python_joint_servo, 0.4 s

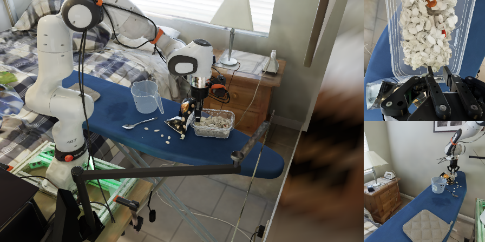R joints 7 13 -55 -127 13 133 -162, 356 -402 74, -4 -1 -100, -96 -27 4, 26. Camera -690 -792 914, 72 32 -61, 41 -91 0
arm.servo_j([0.117, 0.233, -0.965, -2.218, 0.226, 2.328, -2.826])
arm.gripper.move(0.026)

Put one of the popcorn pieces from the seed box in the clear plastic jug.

arm.servo_j([-0.007, 0.259, -0.834, -2.239, 0.222, 2.396, -2.827])
arm.gripper.move(0.025)
